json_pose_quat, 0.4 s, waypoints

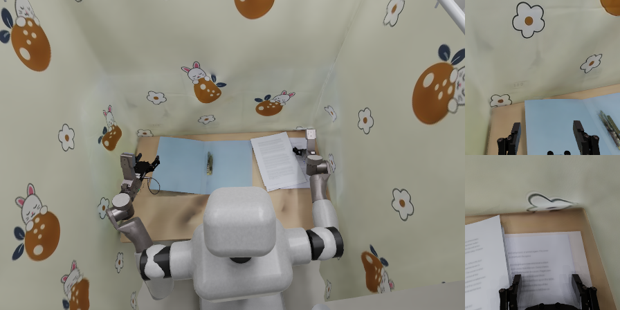R 570 -408 21, 75 -10 -65, -15 -99 -2, 69. L 466 338 261, 93 -24 -28, -26 -97 -3, 70. Camera -147 18 1212, 52 -3 -85, -11 -99 -3
{"right": {"position": [0.570, -0.408, 0.021], "rotation": [0.024, 0.906, -0.071, 0.416], "gripper": 0.069}, "left": {"position": [0.466, 0.338, 0.261], "rotation": [0.068, 0.791, -0.111, 0.598], "gripper": 0.070}}

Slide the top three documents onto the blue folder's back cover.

{"right": {"position": [0.555, -0.403, 0.028], "rotation": [0.015, 0.902, -0.076, 0.424], "gripper": 0.038}}
